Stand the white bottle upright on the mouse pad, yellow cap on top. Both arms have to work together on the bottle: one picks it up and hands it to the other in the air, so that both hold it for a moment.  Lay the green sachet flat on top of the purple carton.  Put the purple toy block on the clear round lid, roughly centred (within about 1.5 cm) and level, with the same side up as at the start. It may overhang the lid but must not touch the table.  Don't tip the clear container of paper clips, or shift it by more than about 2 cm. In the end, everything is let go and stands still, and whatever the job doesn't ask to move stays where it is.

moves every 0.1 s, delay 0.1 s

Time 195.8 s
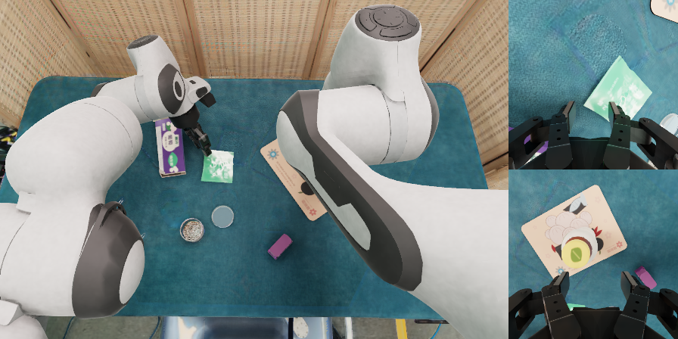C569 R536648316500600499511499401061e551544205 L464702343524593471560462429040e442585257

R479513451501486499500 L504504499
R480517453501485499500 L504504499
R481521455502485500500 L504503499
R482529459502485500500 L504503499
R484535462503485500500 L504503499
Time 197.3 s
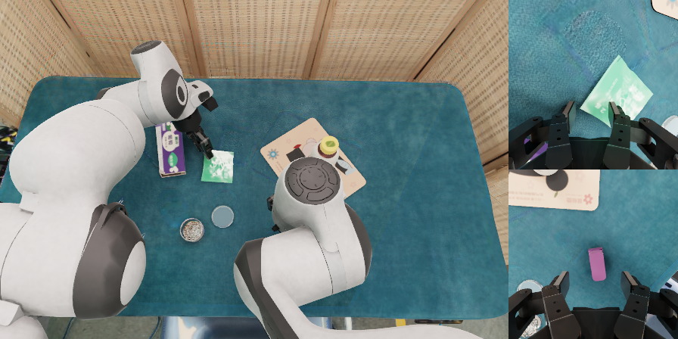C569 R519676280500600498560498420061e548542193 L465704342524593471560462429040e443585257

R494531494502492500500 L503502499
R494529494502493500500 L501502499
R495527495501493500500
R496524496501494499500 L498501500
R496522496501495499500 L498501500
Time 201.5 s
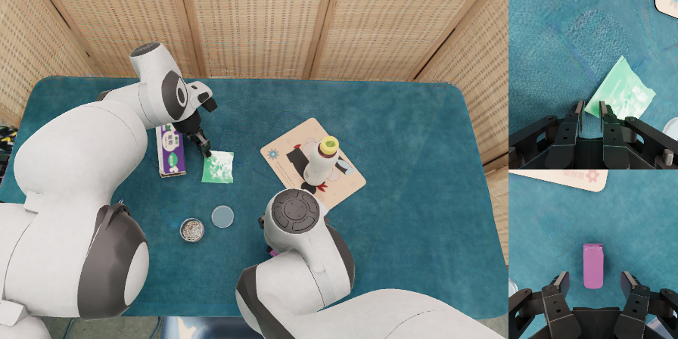C569 R516692275501600499570498429061e545544205 L464705342524593472560463429017e443585257

R500523502 L507482496
R500523503 L509467494499501500490
R501519504 L510461493
R501518504 L512451490
R500517505 L513446487500500501486
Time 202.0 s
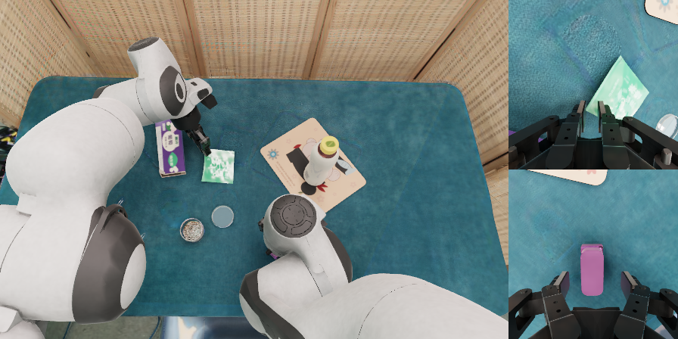C569 R516698275501600499570498429061e545546210 L465701342525593471559462429014e443583256

R500516505 L513445485500499501488
R499515505 L511453485500499501490
R499514505 L510458484499499501492
R499513504 L508463485499499501493
R499512504 L508467485499498502495
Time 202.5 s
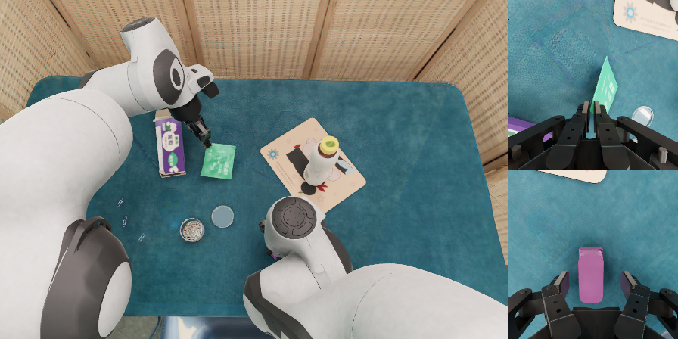C569 R517701275501600499570498429061e545548214 L468686340525593472558462428004e443575250

R498511504 L507470487
R498510504 L507472487
R498509504 L507475488
R498509504 L507476488
R498509504 L507476488
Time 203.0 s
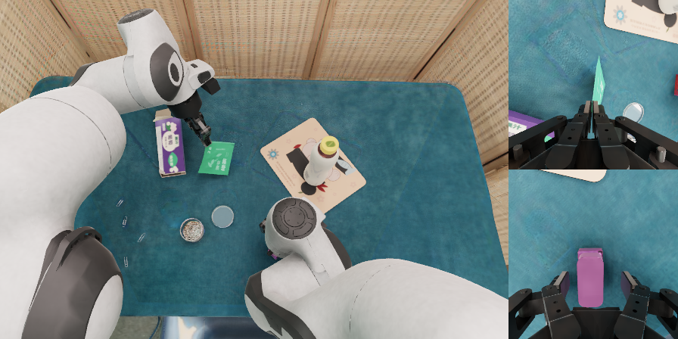C569 R517703275501600499570498428061e545548216 L469680338524593472559463428002e443571247

R498509504 L507475488
R498509504 L507475489
R497508504 L507477489
R497508504 L506481490
R497507504 L506483491
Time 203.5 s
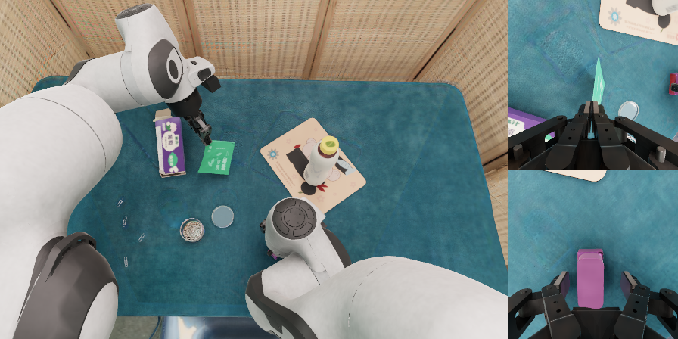C569 R517704275501600498570498428061e544549217 L470677338524593472559463428001e443569246

R498507504 L505485491
R498506503 L505486491
R499504502 L505485491
R499502501 L505486493
L504490495
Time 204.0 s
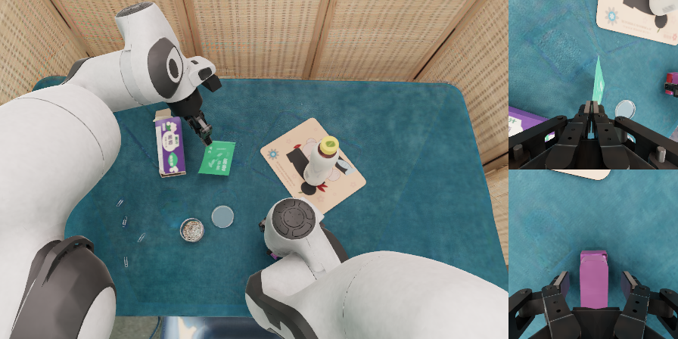C569 R516705275501600499570499428061e544550219 L471675336524593471559463429001e443568245

L502495497
hold
L499503500
L499503501
L500502502
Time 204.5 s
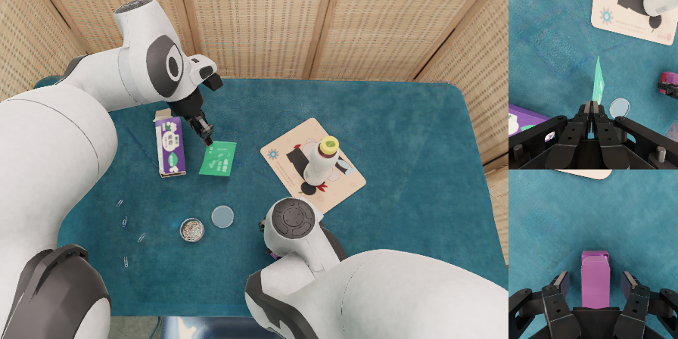C569 R516706276500600499570499428061e544550219 L471672335524593471560463429001e443566243

L500502503
L500501503
L500501503
L500501503
L501501503
L501501503
R501499499500500500460 L491501506497496497499
R501499499501500500460 L481501509494491495499
R501499499501499500460 L469501512491485492499
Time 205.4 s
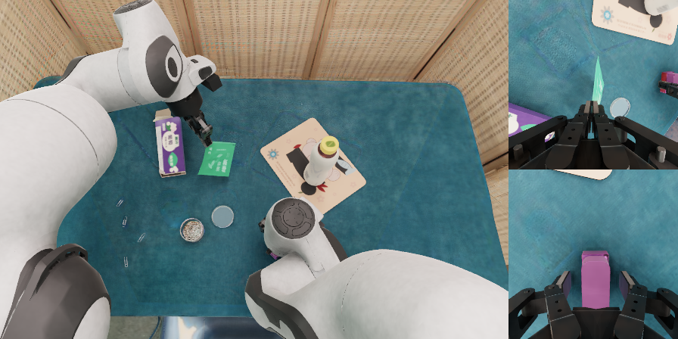C569 R516706276500600499570499428052e544550219 L470673335524593471561462430001e442567244

R501499499500499500460 L463501515489481489499
R501500498500499500462 L461501517488479488499
R502500498500499500471 L463501518488478487499
R499486499500500500472 L466502519488478486499
R497472501500500501472 L468503520489478485499
